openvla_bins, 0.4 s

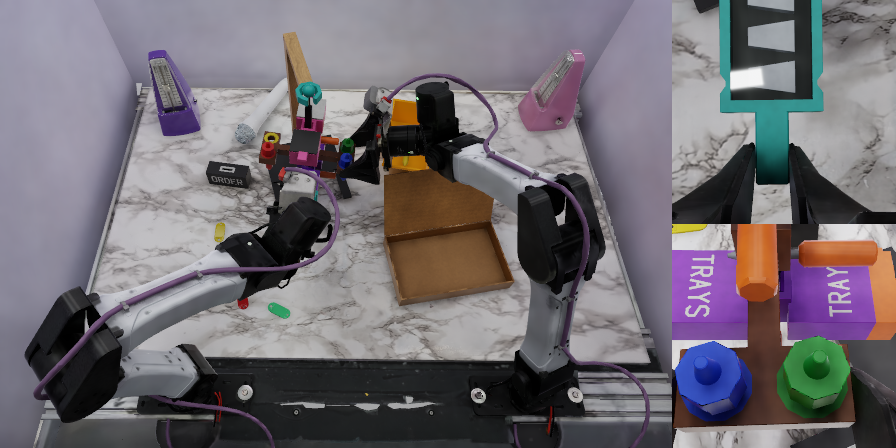R 22 -134 961, -97 1 24, 12 -84 52, 70. L -74 14 922, 7 -40 91, 99 11 -3, 14. Camera 936, 1 -50 -87

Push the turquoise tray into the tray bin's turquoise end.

128 128 128 128 128 128 174 128 124 131 128 128 128 2
